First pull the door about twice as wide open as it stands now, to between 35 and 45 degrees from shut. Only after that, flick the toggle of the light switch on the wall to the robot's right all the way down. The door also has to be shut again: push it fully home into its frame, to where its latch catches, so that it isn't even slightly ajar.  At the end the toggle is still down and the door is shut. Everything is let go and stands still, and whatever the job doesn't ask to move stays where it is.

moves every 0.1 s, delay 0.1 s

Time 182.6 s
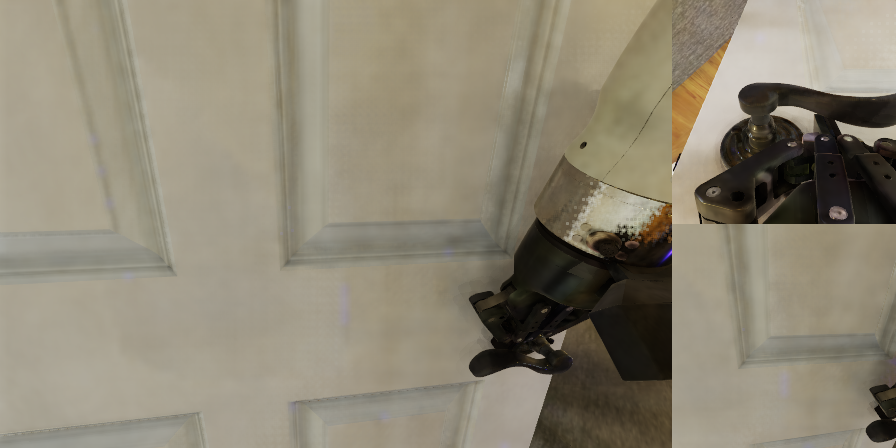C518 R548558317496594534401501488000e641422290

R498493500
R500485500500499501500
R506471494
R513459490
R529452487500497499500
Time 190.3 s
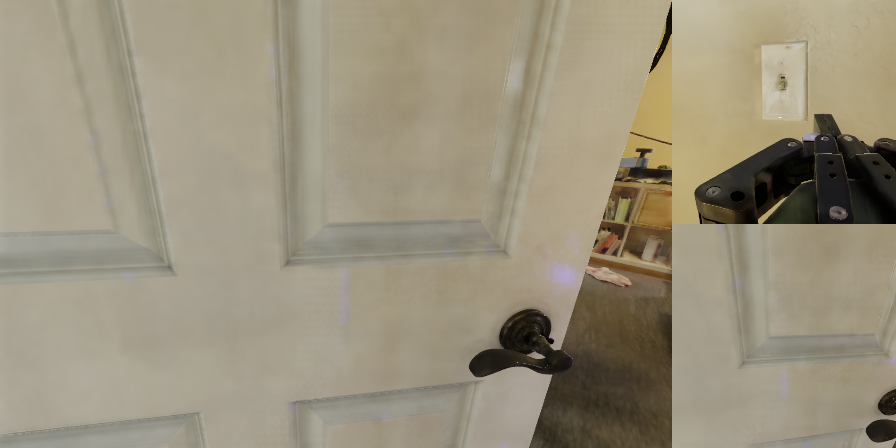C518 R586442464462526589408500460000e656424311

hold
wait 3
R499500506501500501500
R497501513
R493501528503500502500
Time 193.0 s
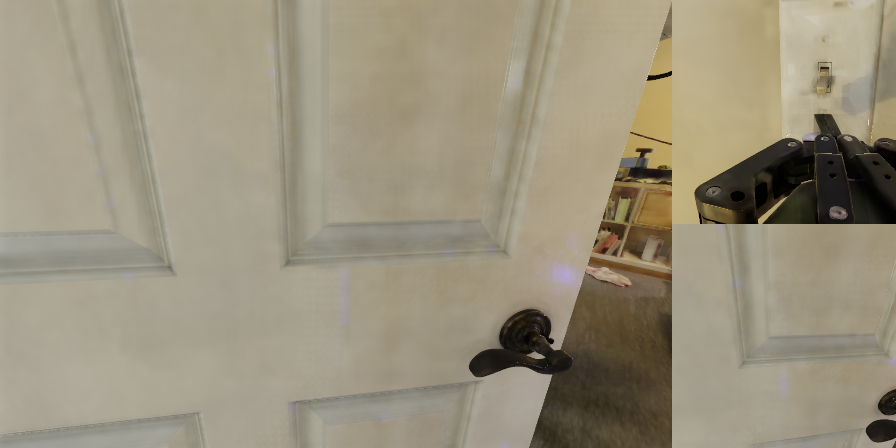C518 R577444508460506591409498460000e646461354

R492503510
R493503507
R493503504
R493503502
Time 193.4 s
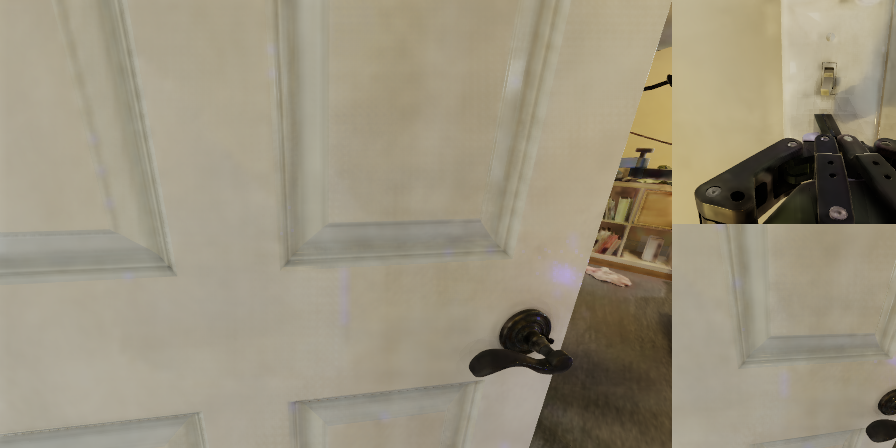C518 R576444510460505591409498460000e645466357

R493504501
R492504500
R493503500
R495502499
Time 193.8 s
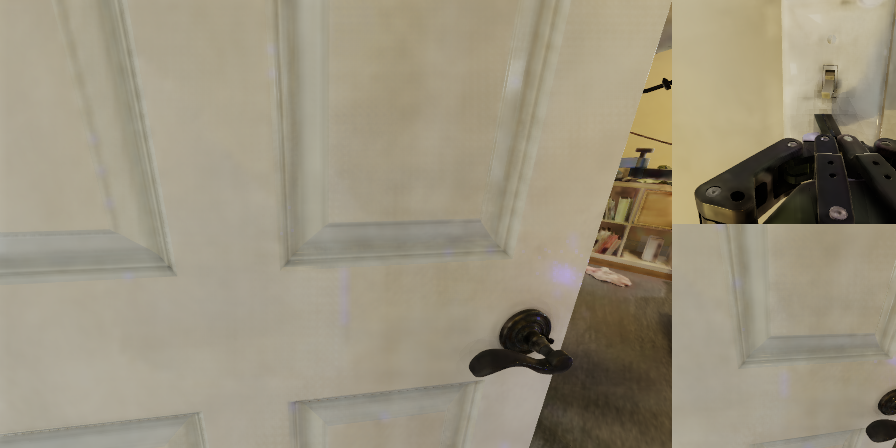C518 R575444511460506591408499460000e645467357

R498501500
hold
hold
hold
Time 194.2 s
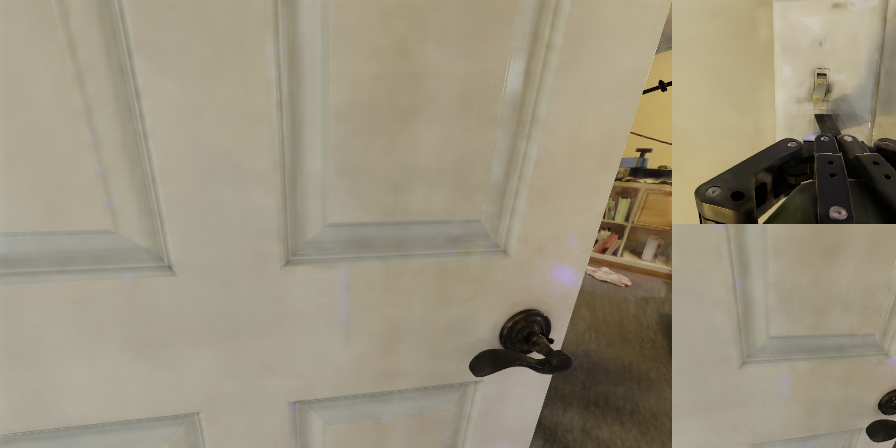C518 R574445511460506591408499460000e644468358

hold
R502501502
R502502504
R502504504
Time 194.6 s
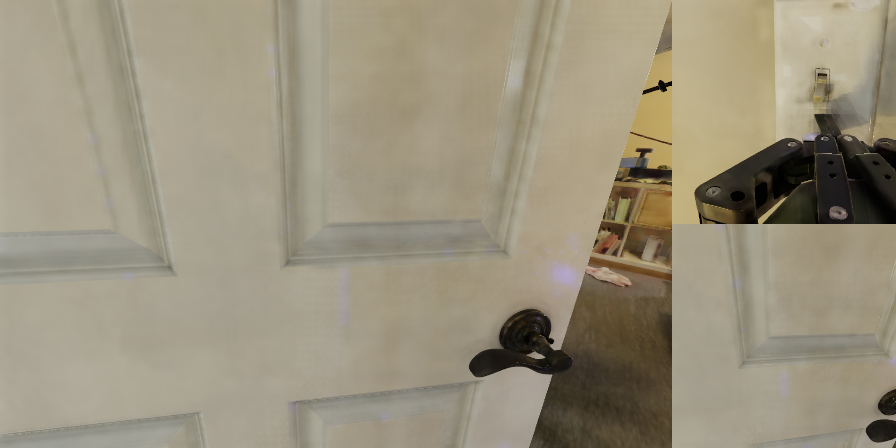C518 R574445511460506591408500460000e644468358

R501506503
R501508501
R502509499
R502509498
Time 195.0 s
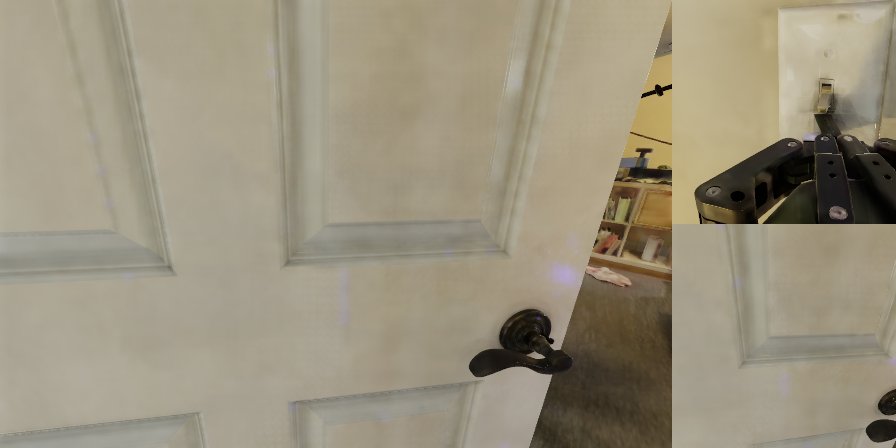C518 R574447512460507592408500460000e644470358

R502510497
R500510497
R499512497
R499513496
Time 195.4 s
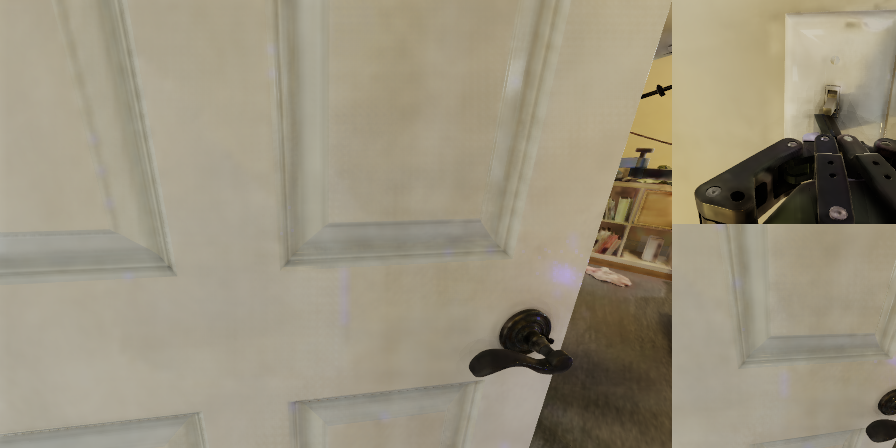C518 R575448512461506592408502461000e644470358

R498515496
R498513496
R498511496
R498509496
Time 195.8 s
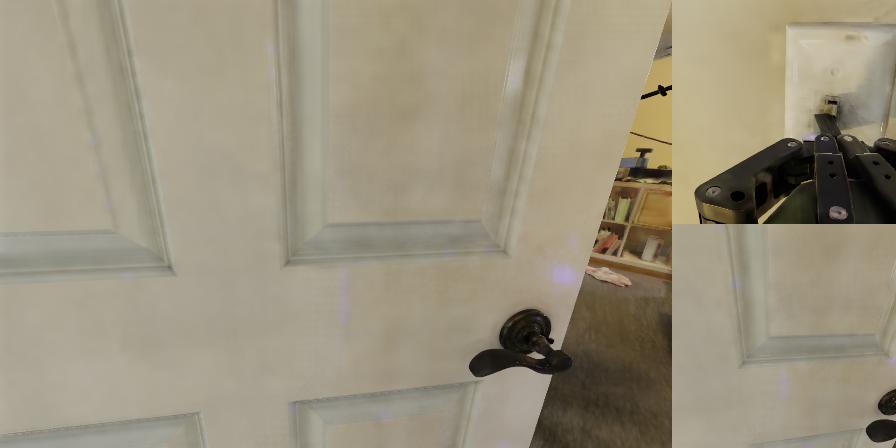C518 R575450512461506592408502461000e644470358

R498507496
R498506496
R498506496
R498506497
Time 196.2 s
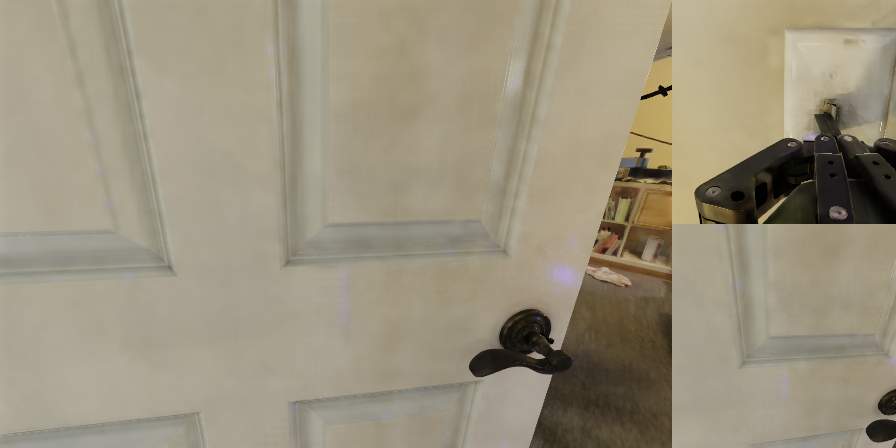C518 R575450512460504592408500460000e644470358

R499506497
R499505498
R499505499
R499504500
